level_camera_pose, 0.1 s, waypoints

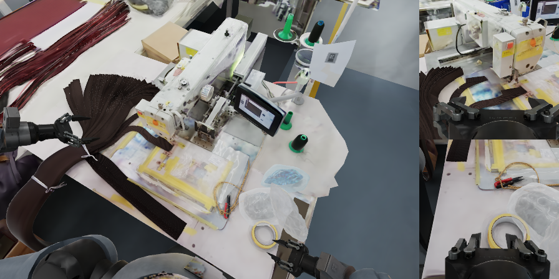R 213 798 36, -51 79 34, 55 -1 84, 42. L -426 652 426, 68 56 47, 56 1 -83, 103. Camera 862, 0 87 50, 100 0 0
R553700259449579534555499584042 L393663357568556547556501417103

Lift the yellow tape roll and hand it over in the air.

R551700259448579534555500584042
